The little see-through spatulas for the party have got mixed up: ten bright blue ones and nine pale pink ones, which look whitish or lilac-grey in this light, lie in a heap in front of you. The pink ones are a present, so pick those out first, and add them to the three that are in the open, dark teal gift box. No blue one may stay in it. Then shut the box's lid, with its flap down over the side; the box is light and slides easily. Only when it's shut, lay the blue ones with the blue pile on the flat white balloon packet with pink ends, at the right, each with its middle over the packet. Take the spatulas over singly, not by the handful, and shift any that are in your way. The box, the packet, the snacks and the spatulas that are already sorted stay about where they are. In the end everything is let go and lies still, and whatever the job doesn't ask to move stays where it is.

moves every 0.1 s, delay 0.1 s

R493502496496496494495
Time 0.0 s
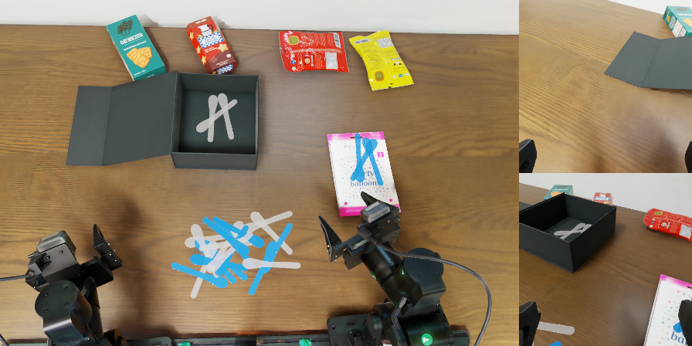C570 R553689307454526585587496549090 L431696293466539585591492540090

R487504493492491488495
R483500491491488483491
R484486492496487482493
R484482493498487482491
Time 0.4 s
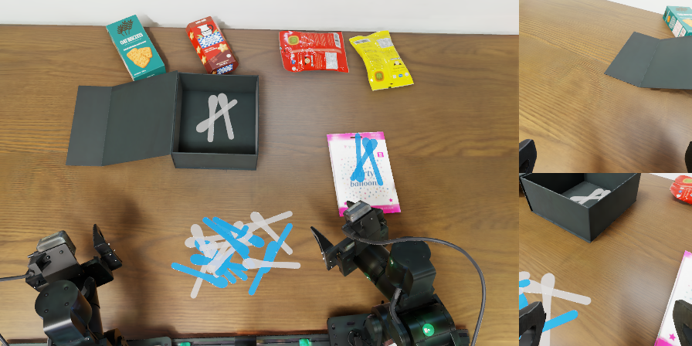C570 R548695303449545573580495559081 L431696293466539585591492540090

R484484495497488482494
R484486496497488482491
R484486497497488482494
R484486497497488482491
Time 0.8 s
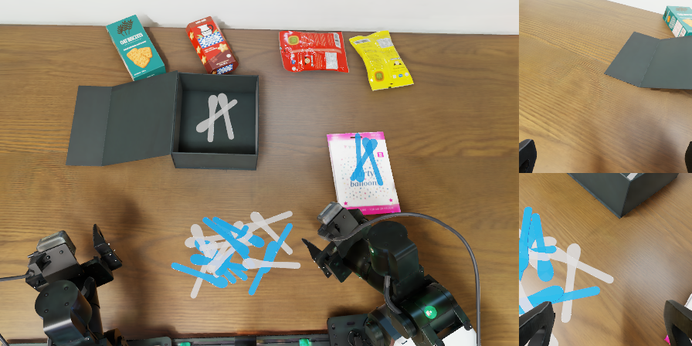C570 R542697299449564558567488573069 L431696293466539585591492540090

R483485498497487483494
R482486498497487484491
R481486498496487484494
R479487498496487485491
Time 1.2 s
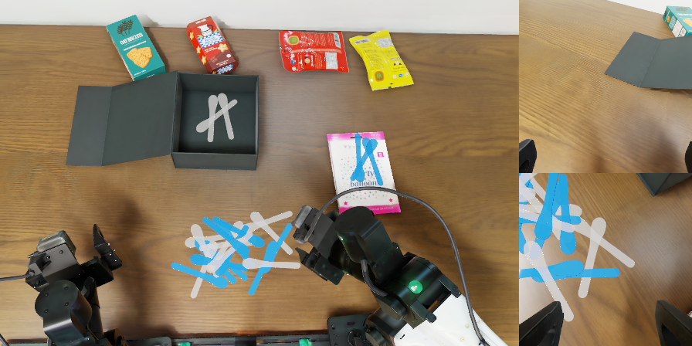C570 R537698294457580541551485584058 L431696293466539585591492540090

R478487499496487485493
R478487499495486486491
R477487499495486486494
R475489498495485487491
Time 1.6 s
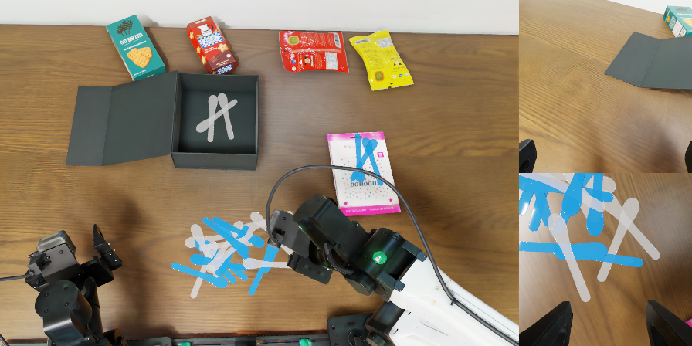C570 R532700291471593523535488593046 L431696293466539585591492540090

R473489498495485488494
R480489501498490493500
R481490501498490494494
R482489500498490494494
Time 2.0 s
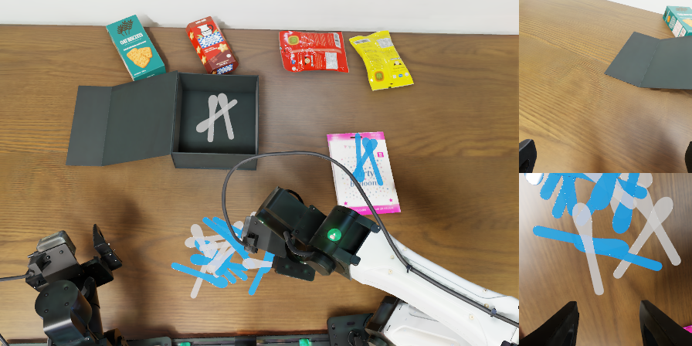C570 R527700288485598510521493598038 L431696293466539585591492540090

R480491501497490493500
R483491503500493497500
R484491503500493498493
R485491502500493498493
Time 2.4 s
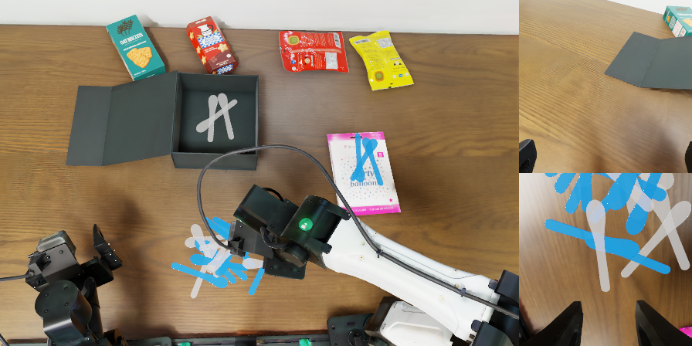C570 R524700287494600504513497599032 L431696293466539585591492540090

R483492501499492497500
R484492501498492496500
R483492501498493496500
R485492503500494499500
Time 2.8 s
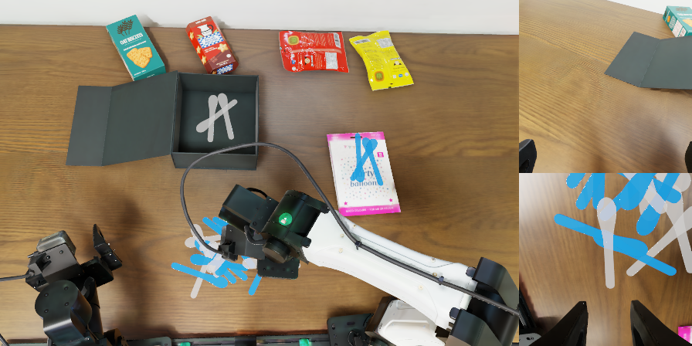C570 R522700285501600499507501600027 L431696293466539585591492540090

R487493503501496502500
R490492504502497503500
R490492504502498503500
R490492504502498503500
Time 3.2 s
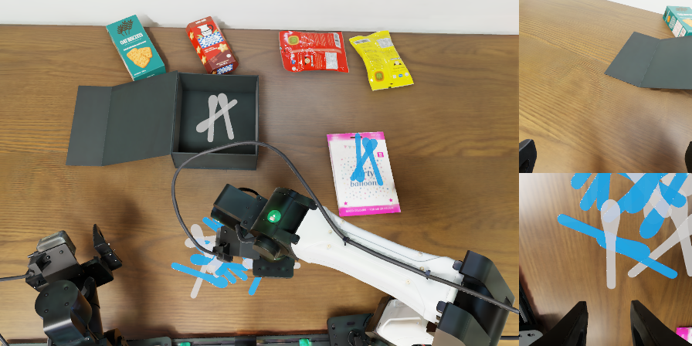C570 R521700285504600497505502600027 L431696293466539585591492540090

R490492504502498503500
R493494503501498502500
R496497502
hold
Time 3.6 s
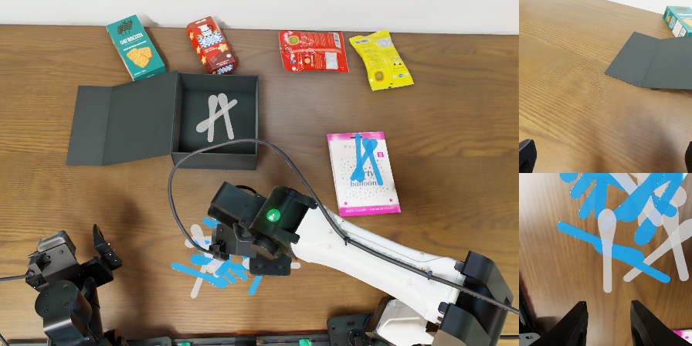C570 R519699286501600499503501600027 L431696293466539585591492540090

hold
hold
hold
R510511500
R519522500
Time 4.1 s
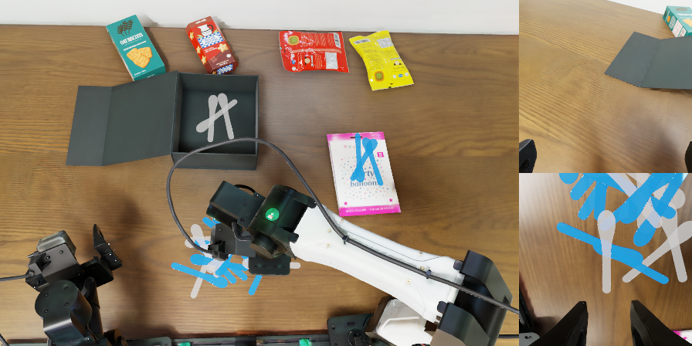C570 R519699286501600499502501600027 L431696293466539585591492540090

R521522498
R524522498
R520521500
R523523499
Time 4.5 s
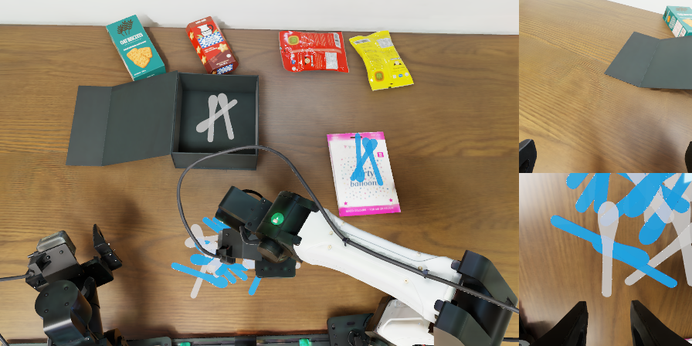C570 R522705286501600499501501600027 L431696293466539585591492540090

R519516499
R515514498
R512513497
R513515496
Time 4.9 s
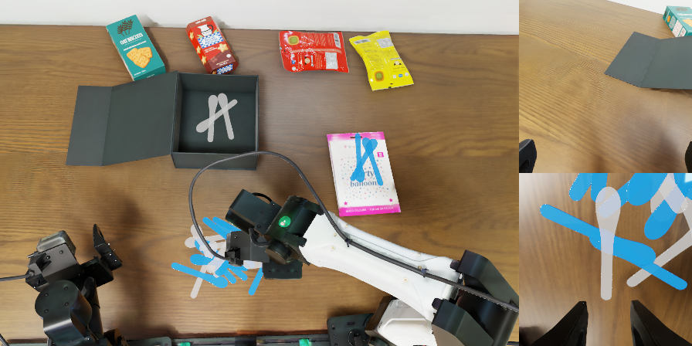C570 R526710286502600498501502600027 L431696293466539585591492540090

R513513496
R512511496
R512511496
R512511497
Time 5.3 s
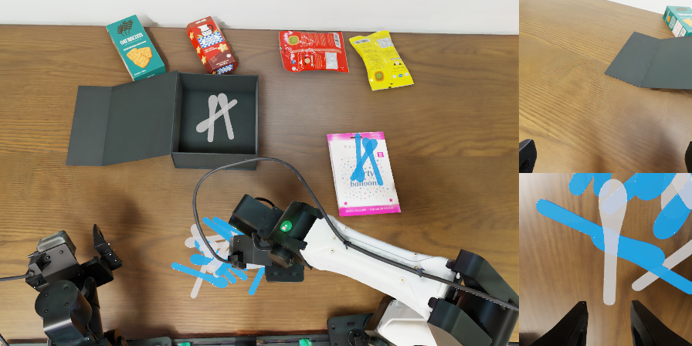C570 R527714285502600498500502600027 L431696293466539585591492540090

R512511496
R511508497
R510505498
R509504499
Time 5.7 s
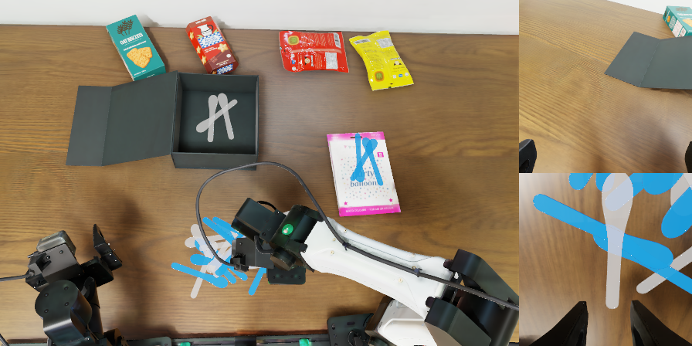C570 R528716284502600498500502600027 L431696293466539585591492540090

R508503499
R509503499
R509503499
R507502499
R504502499
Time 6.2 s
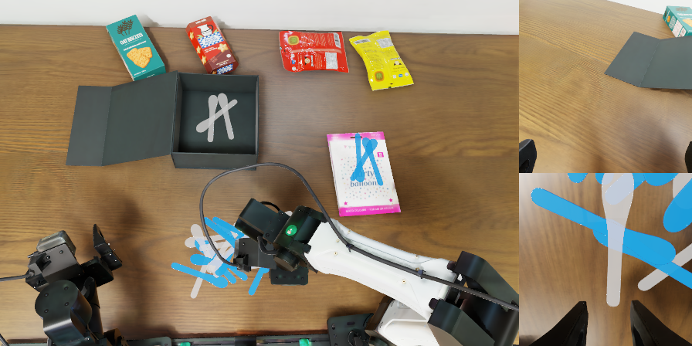C570 R529716284502600498501502600027 L431696293466539585591492540090

hold
hold
hold
hold
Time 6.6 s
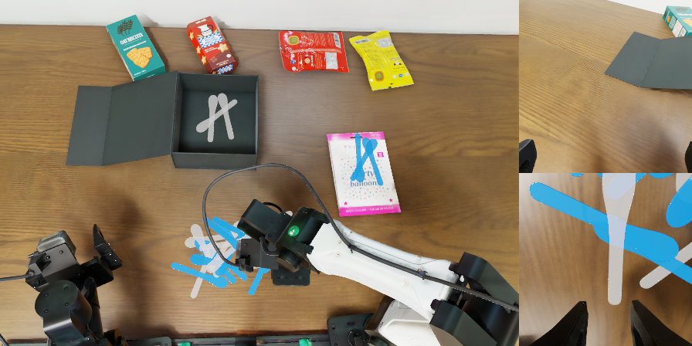C570 R530717284502600498502502600027 L431696293466539585591492540090

hold
R499514502
R498527504500501500500
R502533501
R506534496497500496500
R505525496498500496500
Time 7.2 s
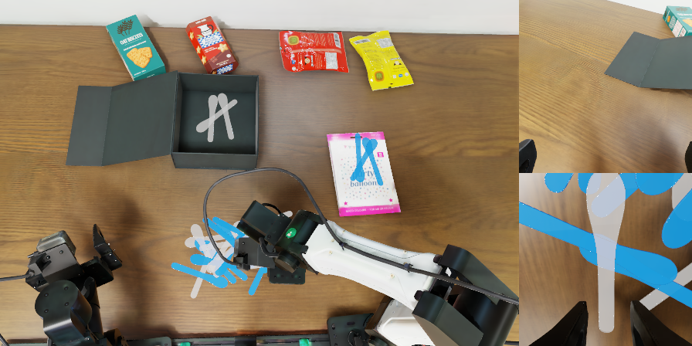C570 R528724286498600500503500600027 L431696293466539585591492540090

R504519496498500497500
R503512497498500497500
R504509497498500497500
R503506498
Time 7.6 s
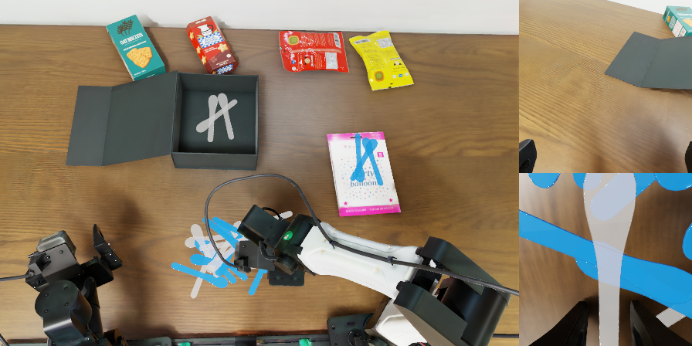C570 R529729285499600500503500600027 L431696293466539585591492540090

R503506498
R503506498
R503506498
R503506498499500498473
R503506498499500498473
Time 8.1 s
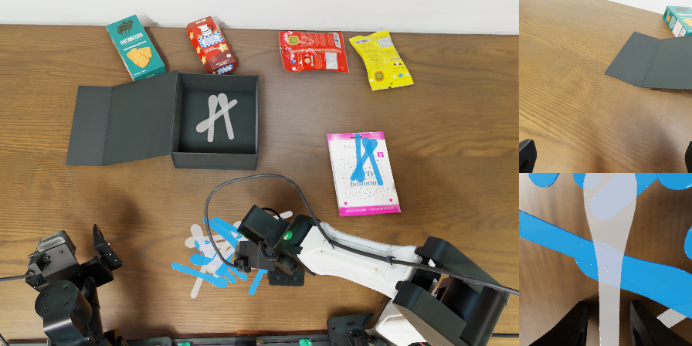C570 R529729285499600500503500600019 L431696293466539585591492540090

R503506497498500497491
R503506497498500497490
R502495498498500497490
R501484499498500497490
R498461501
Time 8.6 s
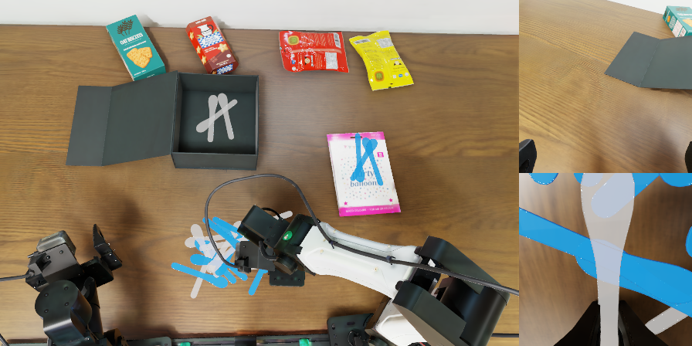C570 R530728284502600498503502600011 L431696293466539585591492540090

R489440507502500503490
R482427511505500507490
R483426511505500507490
R487451509504500506490
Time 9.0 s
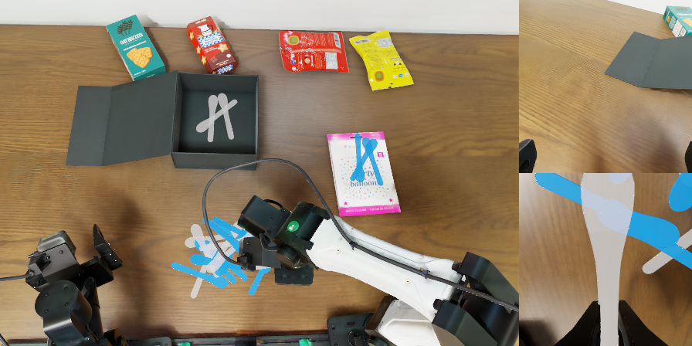C570 R532711283506600496503504600011 L431696293466539585591492540090

R488473508504500505490
R493488504502500503490
R494491503
R493491504
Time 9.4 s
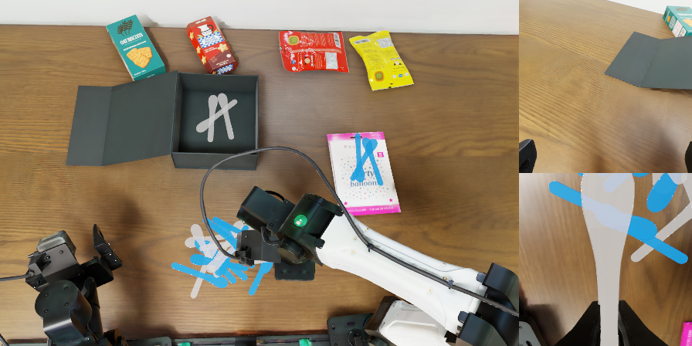C570 R530704285503600498503502600011 L431696293466539585591492540090

R493491504
R495492503
R497495502
R498498500
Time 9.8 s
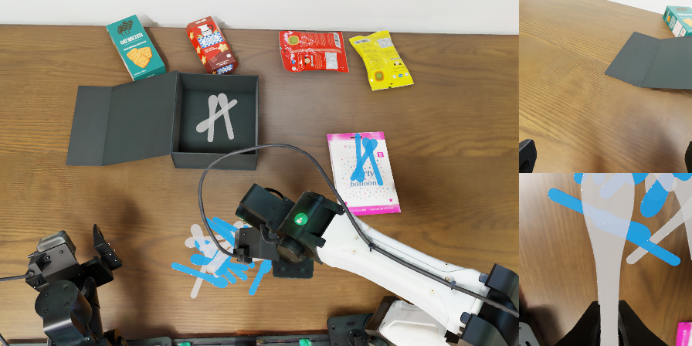C570 R529702285501600499503501600011 L431696293466539585591492540090

hold
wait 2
R494497513501503501490
R488494525501507502490
R485497535501510502491
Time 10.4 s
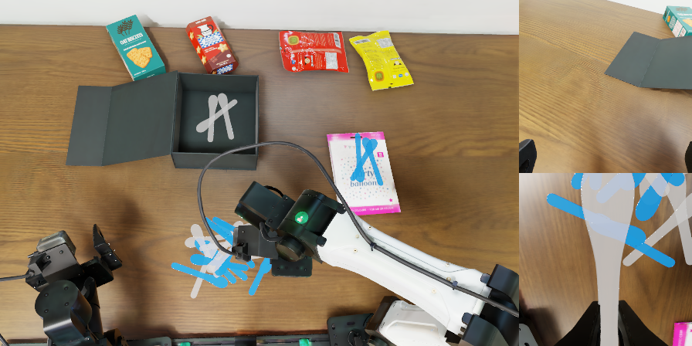C570 R527701288499600500504500600011 L431696293466539585591492540090

R485504537500511501490
R486507537500511501490
R484506539501511502490
R484506539501512502490
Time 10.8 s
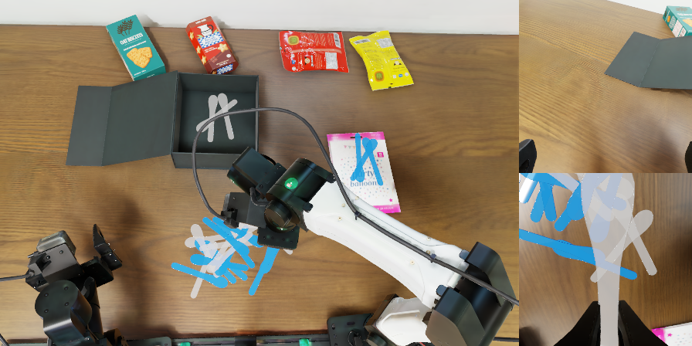C570 R522699300496600503515498599011 L431696293466539585591492540090

R484507539501512502491
R484508539500512501490
R484508540500512501490
R484508540500513502490
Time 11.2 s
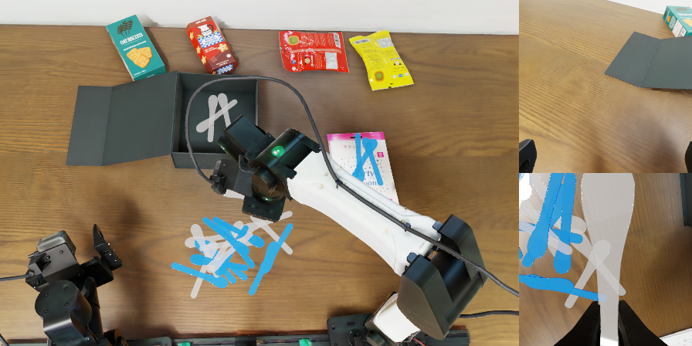C570 R516699313494600506527496596011 L431696293466539585591492540090

R485508539501513502490
R485508540501513502490
R484509540501512502491
R485511540500513502490
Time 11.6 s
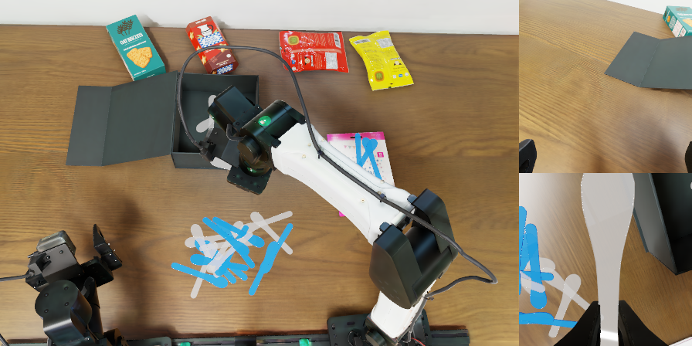C570 R509699326491599510538494592011 L431696293466539585591492540090

R486511539499513502491
R486512539499513502490
R486512539499513502490
R486513538499513501490
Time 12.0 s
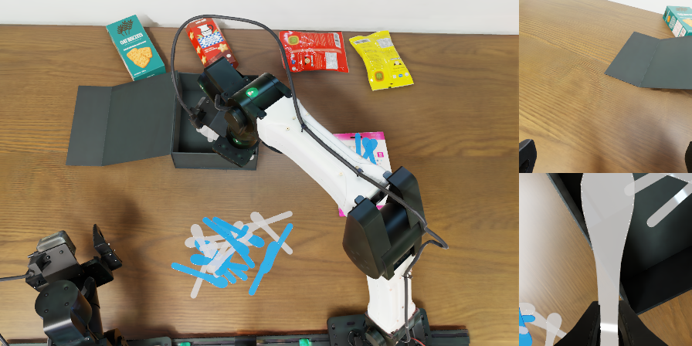C570 R503698340488598514549494587011 L431696293466539585591492540090

R487514538499513501490
R487520538499515502490
R488525538499516502490
R494538528495516499491
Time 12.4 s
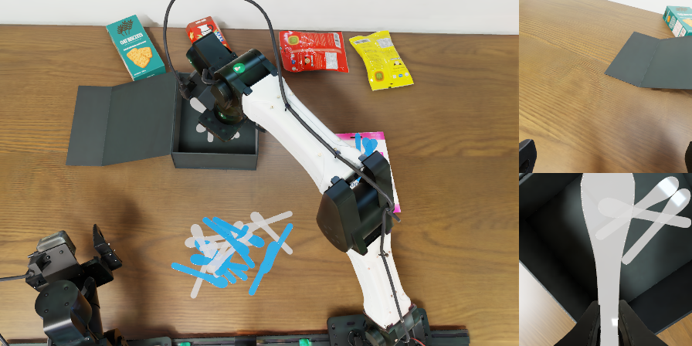C570 R497699352486597518560494580011 L431696293466539585591492540090

R498548518492515497490
R502552509491513495490
R504549504492512496490
R505542502493510496490
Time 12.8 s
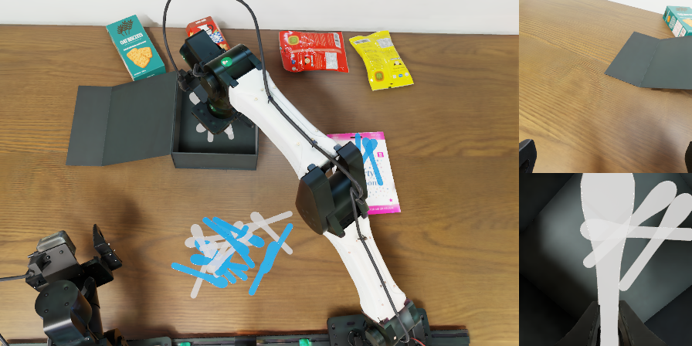C570 R494710358489598514570498572011 L431696293466539585591492540090

R505530502495507497490
R505530502496505497490
R505529502496504497491
R505530502495504497490
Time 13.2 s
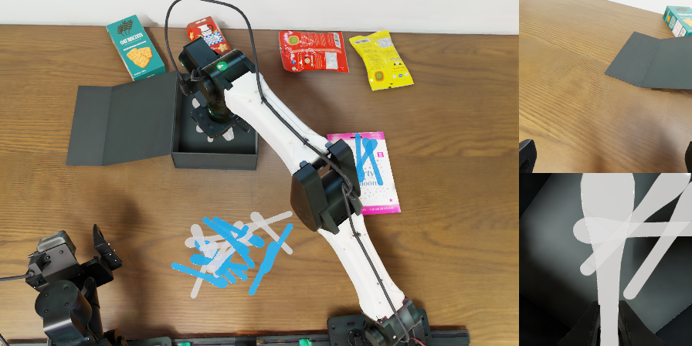C570 R494715358491599511574499568011 L431696293466539585591492540090

R506531501495504496490
R506529500495504496491
R506526501496503497491
R505523501496503497490
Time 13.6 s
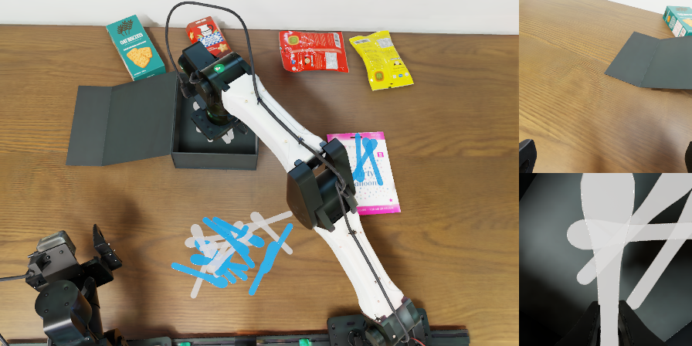C570 R494719358493599509575499566011 L431696293466539585591492540090

R506523501497502497490
R506523501497502498490
R507523499497502497518
R508523498496502497518
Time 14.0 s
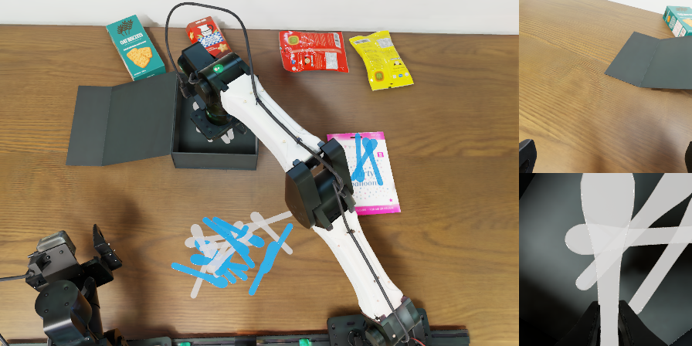C570 R494720358493599509576500565012 L431696293466539585591492540090

R508523497496502497514
R509523497496502496500
R509523497496501496500
R509523496495501496500
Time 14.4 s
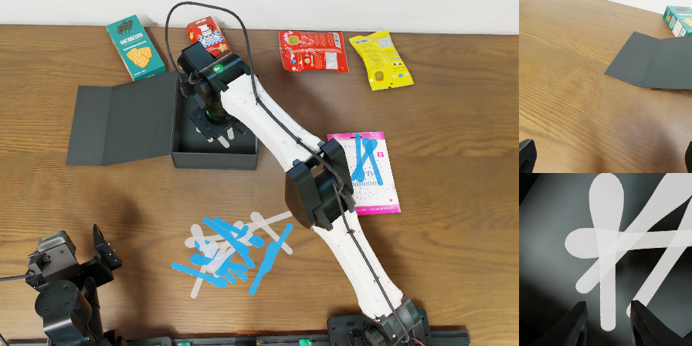C570 R494720359492599510576500565028 L431696293466539585591492540090

R508522497496501496500
R507517497497501497500
R504508498
hold
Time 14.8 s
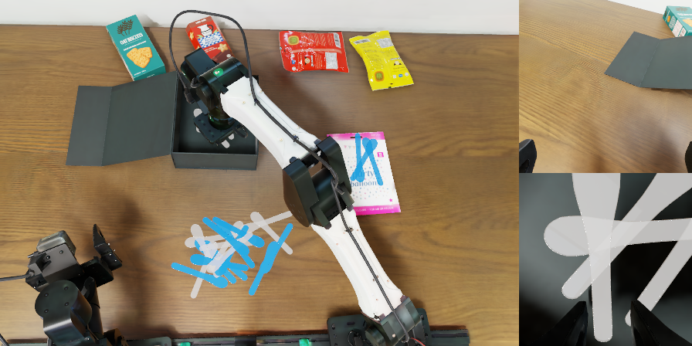C570 R496726358496600506577500564028 L431696293466539585591492540090

R499498502
R499498501
R499498501
R499498500
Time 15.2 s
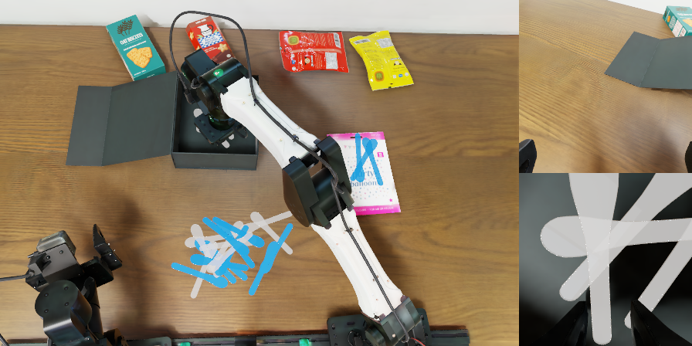C570 R496726358496600506577499564028 L431696293466539585591492540090

R500498500
hold
R500498500
R500498500
R500498500
hold
R500498500
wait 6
R499475500503504503500
R499451501506507506500
R498430500509511509500
R497416501512512511500
